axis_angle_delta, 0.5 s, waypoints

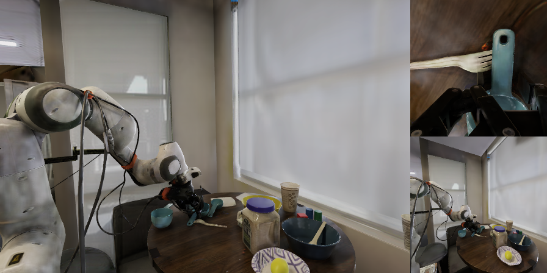R 490 232 25, 33 0 -94, -54 82 -19, 46. Camera 165 -555 427, 44 90 -7, 90 -44 -2

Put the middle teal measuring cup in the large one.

gripper: 0.0
